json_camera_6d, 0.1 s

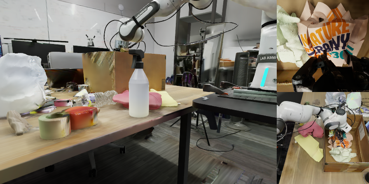R -135 -116 1069, -16 96 24, -71 6 -71, 44. Camera 199, 0 -98 -18
{"arm": {"position": [-0.135, -0.116, 1.069], "rotation": [0.691, 0.282, -0.666, -0.706, 0.065, -0.705], "gripper": 0.044}}

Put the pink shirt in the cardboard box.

{"arm": {"position": [-0.135, -0.126, 1.064], "rotation": [0.703, 0.288, -0.651, -0.695, 0.083, -0.714], "gripper": 0.081}}
